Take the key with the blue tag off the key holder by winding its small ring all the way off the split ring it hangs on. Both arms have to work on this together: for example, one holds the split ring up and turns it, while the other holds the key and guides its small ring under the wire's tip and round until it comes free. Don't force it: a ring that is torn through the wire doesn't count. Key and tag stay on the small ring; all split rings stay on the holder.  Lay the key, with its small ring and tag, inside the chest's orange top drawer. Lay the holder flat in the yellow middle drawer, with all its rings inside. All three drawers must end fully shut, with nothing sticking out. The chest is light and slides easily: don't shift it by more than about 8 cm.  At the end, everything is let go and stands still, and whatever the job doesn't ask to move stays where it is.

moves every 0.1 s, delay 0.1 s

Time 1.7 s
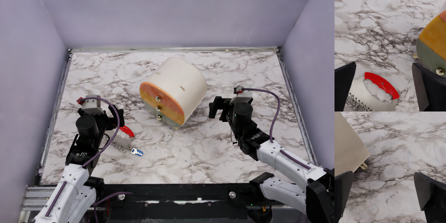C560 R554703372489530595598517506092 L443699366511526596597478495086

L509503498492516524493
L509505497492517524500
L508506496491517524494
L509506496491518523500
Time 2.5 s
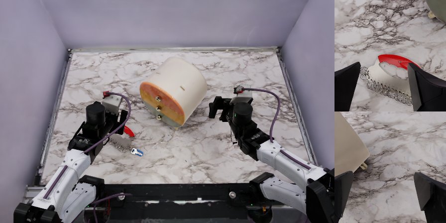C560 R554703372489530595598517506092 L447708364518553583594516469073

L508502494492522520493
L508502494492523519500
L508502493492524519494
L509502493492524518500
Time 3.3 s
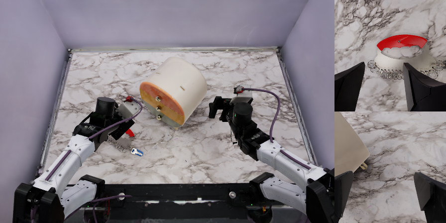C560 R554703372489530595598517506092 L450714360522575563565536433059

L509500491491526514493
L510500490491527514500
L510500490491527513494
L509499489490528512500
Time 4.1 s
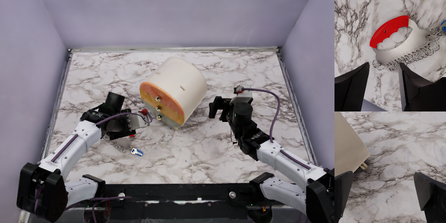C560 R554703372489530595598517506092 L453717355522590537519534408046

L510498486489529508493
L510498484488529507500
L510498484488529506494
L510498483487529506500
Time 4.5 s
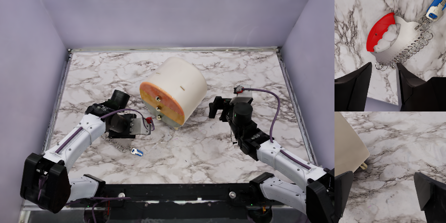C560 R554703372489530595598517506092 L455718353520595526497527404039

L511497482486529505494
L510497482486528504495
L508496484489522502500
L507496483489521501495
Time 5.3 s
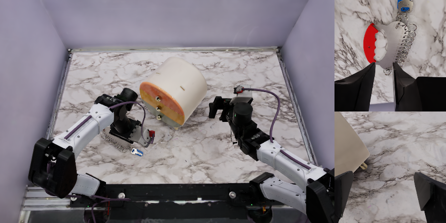C560 R554703372489530595598517506092 L459718348515599501453508412028

L506495486491512499500
L505495488492509499500
L504495489494506498500
L504495490495504498500
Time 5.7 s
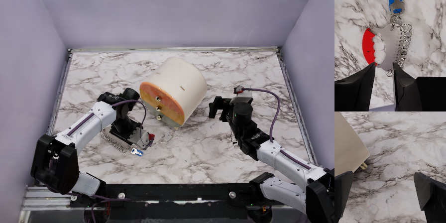C560 R554703372489530595598517506092 L459718346513599496445504416028

L504496490495503498500
L504496490495503498500
L504496492496502498500
L503497495497502499500
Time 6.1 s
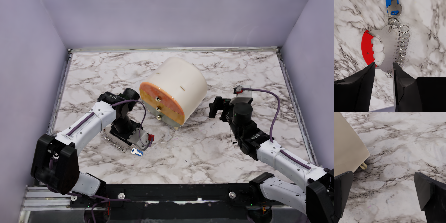C560 R554703372489530595598517506092 L460718345514599493444502417028

L502499497
L500500498
hold
hold
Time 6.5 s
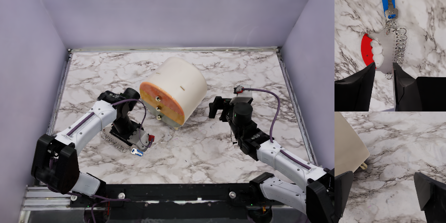C560 R554703372489530595598517506092 L460717344515598490442501418028

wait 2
L500508500498500497500
L500515499496501495500
L501522498494502492500
L500526497494502491500
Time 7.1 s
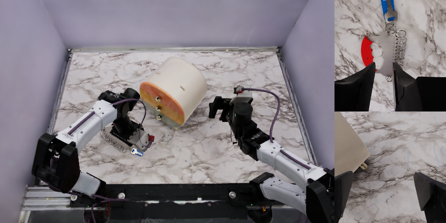C560 R554703372489530595598517506092 L461718343517598488441500419028

L501524498495502491500
L503520499497502491500
L504516500498502492500
L503515500498502493500
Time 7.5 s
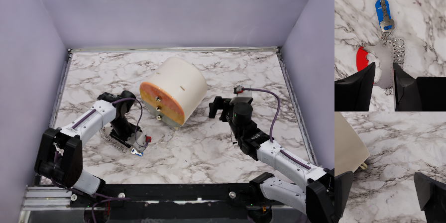C560 R554703372489530595598517506092 L461724342523596481440499420028

L501514500498501494500
L500515499498501495500
L500515498498501495500
L500512498498500496500
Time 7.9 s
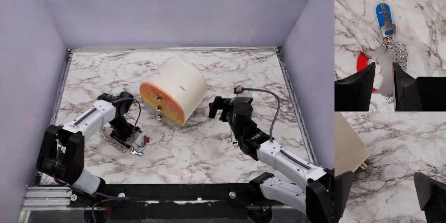C560 R554703372489530595598517506092 L461727342527594479438500422028

L500509499499500497500
L499506499
L499505499
L498505498
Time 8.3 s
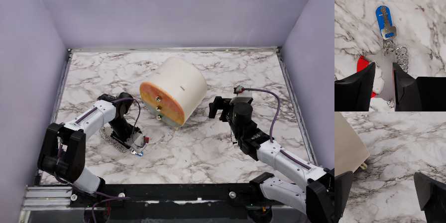C560 R554703372489530595598517506092 L461728342528593477437500422028

L498505498
L498505498
L499503500
L500501501
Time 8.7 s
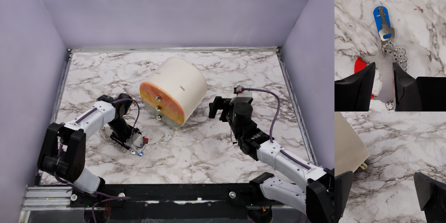C560 R554703372489530595598517506092 L461730342529593477438500422028

hold
hold
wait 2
L501502499500500500495
L501505498500500500495
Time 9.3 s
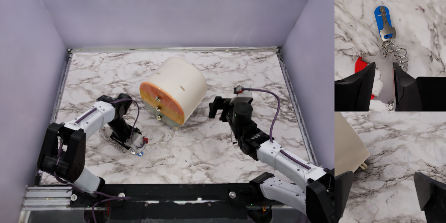C560 R554703372489530595598517506092 L461730342530593478438501422028

L502509498
L503510498
L503508499
L504509500
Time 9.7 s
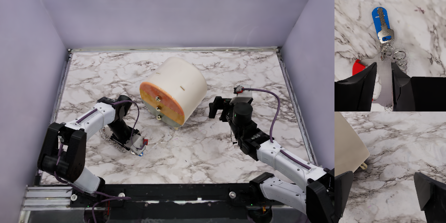C560 R554703372489530595598517506092 L461732341530593477438501422024

L504509500
L504510499
L504509498
L505508498
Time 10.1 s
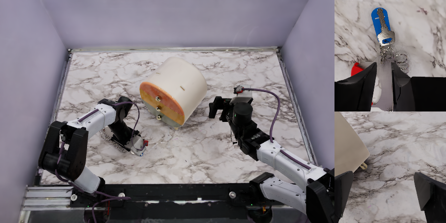C560 R554703372489530595598517506092 L461734341530593478438502422024

L504505499
L504504499
L503502499
L503501498
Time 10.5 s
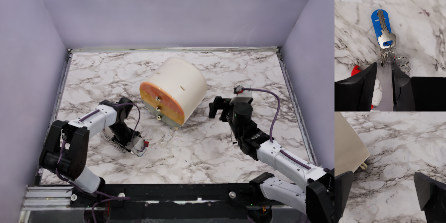C560 R554703372489530595598517506092 L461736341530593478437502422024

L502501497
L502501497
L502501497
L501501498
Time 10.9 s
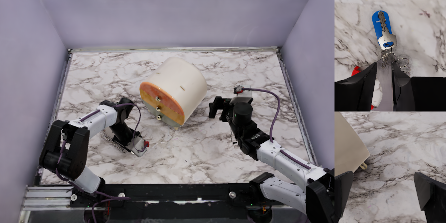C560 R554703372489530595598517506092 L462736341530593478437502422024

hold
hold
hold
hold
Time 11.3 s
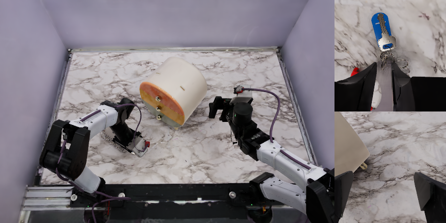C560 R554703372489530595598517506092 L462736341530593478438501421024

L500500500497500496495
L501499500494500492495
L501498500491500488495
L501495501490501486500
L502495500492503489481
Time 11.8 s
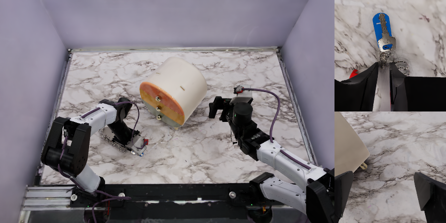C560 R554703372489530595598517506092 L462737341536589473440500420019

L502494498496504493482
L501495496498504497490
L500495498499503498500
L500495498499502498500
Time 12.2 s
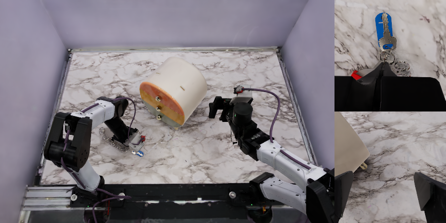C560 R554703372489530595598517506092 L463736341541586469439501420002

L500495498
L500495499
L499496500
L499497502
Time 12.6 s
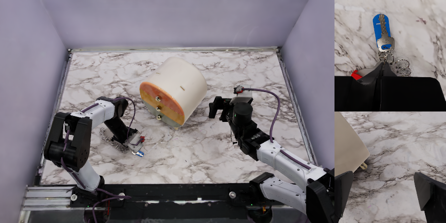C560 R554703372489530595598517506092 L463736340542585467438500422002

L500498502
L500499502
L500500502
L500500502
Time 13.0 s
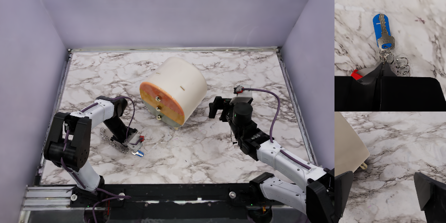C560 R554703372489530595598517506092 L463735340542585467438500422002

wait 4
R498506499496499501500 L500494501503499504498
R496513497492499502500 L500488501505498507498
R493523494485499505494 L501477501509497512498
R490528491481499507494 L501468501513496517498
R488527489479499508492 L502461499513493520498
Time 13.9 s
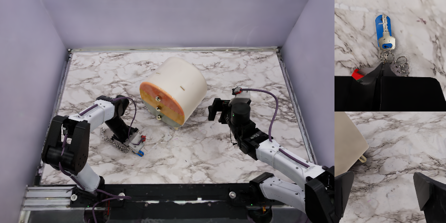C560 R554709370487538592598518506088 L464732341539588472438502421002

R488524488478500509495 L502459496512489521498
R489523486477501510493 L507469492508488519498
R491523484477502510500 L514478488506488516498
R492522481476503510494 L522489485504489512498
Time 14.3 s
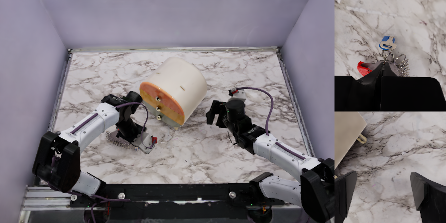C560 R551717366484556581597526501080 L469720340528595484440504420002

R492521479476504509500 L528494485503490509498
R492519479476505509494 L533497487504491507498
R493517478476506508500 L538498490505492505498
R494516476476507508494 L541501492505492505498
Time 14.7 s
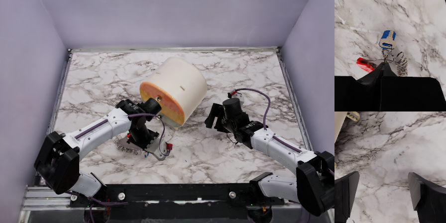C560 R549724360482572567594532491073 L479718332521597484442499418002

R495514475476508508500 L543501493506492503498
R495512475476509507494 L545500495507492502498
R496510475476509507500 L546500495508492501498
R496505482482507505500 L534500500507493500498
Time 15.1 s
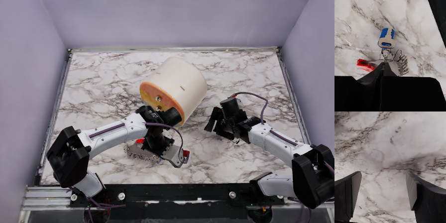C560 R548729354481584551591534477067 L491718326517597485444497417002

R497504480482508505500 L535500500507493500498
R497503479481509504500 L537500498507493500498
R498501484485507503500 L532499500507495500498
R498501482483508503493 L536500495507496500498
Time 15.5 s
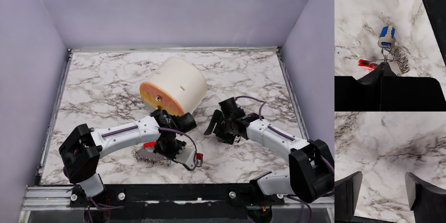C560 R547731348481591537588533465065 L501718324516598487446497416002

R498501479481509503493 L537500495507495500498
R498500476478511503492 L545499494507495500498
R498500474477512503500 L548500490507496500498
R498499472476513503495 L546500489507495501498
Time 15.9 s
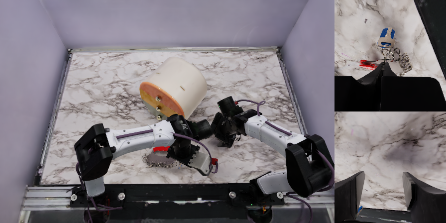C560 R547732344481595524584528454057 L513718320515598489447499415002

R498497472476513502500 L543500490507495501498
R498496478481510501500 L530499494506495501498
R498495480483509501500 L525500495506495501498
R499494482484509501500 L520500496505495502498
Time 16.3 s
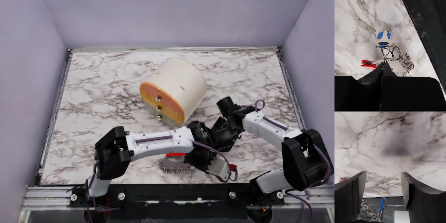C560 R546732338481598508578520441054 L526718315516598491447500415002

R499494484485508501500 L522499496506496501498
R499494485486507500500 L522501495506497501498
R499494484486507500493 L517501496505497501498
R499493484486508500493 L514500498505497501498
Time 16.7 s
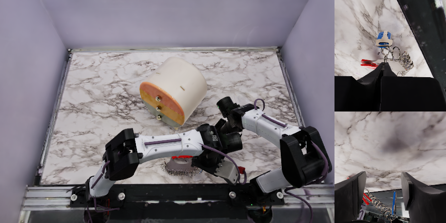C560 R546732335480598500574515434053 L532718313514599492449500414002

R499493485486508499495 L512500500505497500498
R499493485486507499500 L512500500505498500498
R499493487488506499500 L511500500505498500498
R499492486487507499500 L509500500505498500498
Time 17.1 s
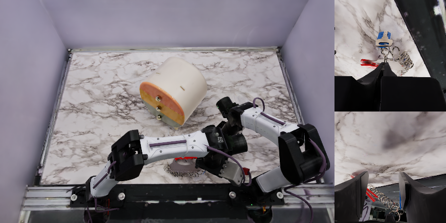C560 R545731333480598492570508429047 L535718312513599492450500414002

R500492485487507499500 L506501501505498500498
R500492487488506499500 L504501502505498500498
R500494489491504500500 L504500502505499499498
R500494492493503500500 L504500502506499499498
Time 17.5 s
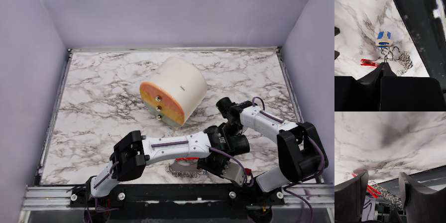C560 R545730331480597486567503425047 L536718312513599492450500413002

R500495493494502500500 L504501502505499499498
R501495493494502499500 L503501502503499499498
R501495493495502499500 L503501503
R501496494495502499500 L503501503
